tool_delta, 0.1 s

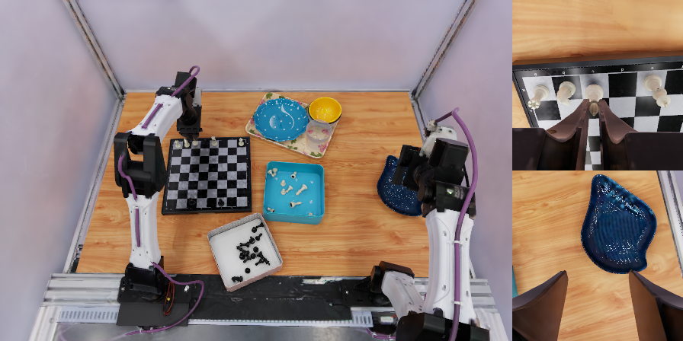R 387 737 416, 20 65 73, 97 0 -26, 60. L -224 893 663, 1 93 36, 100 0 -4, 9. Camera 958, -1 86 51, 100 2 0

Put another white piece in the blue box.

R500500500 L489528442495499512491
